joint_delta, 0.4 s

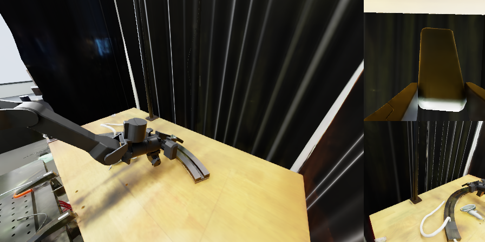R joints -17 139 81 40 -12 173, 610 -153 102, 95 -8 -30, 7 100 -5, 29. Camera 325 -460 421, 66 57 -49, 65 -76 -2

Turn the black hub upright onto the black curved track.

R500553517531499529496
